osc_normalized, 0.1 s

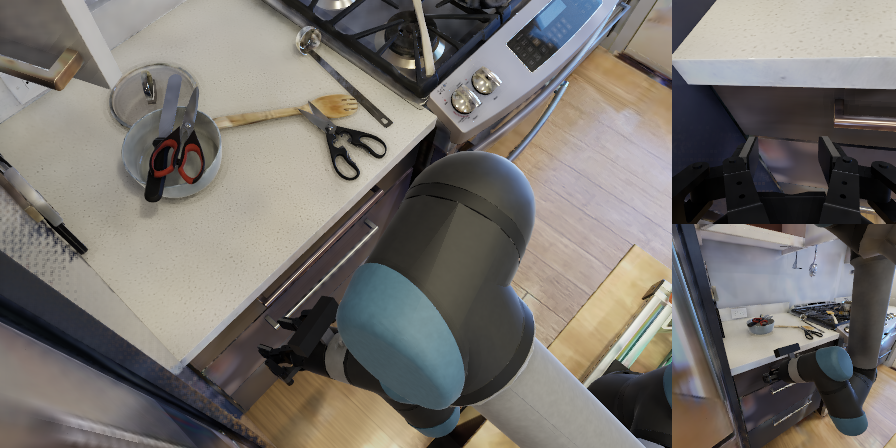R 492 263 -28, 74 24 -63, 19 -97 -15, 48. Camera 260 363 865, 31 -33 -89, -73 -68 0

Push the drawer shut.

[0.005, -0.001, -0.003, 0.000, 0.000, 0.000, -0.99]
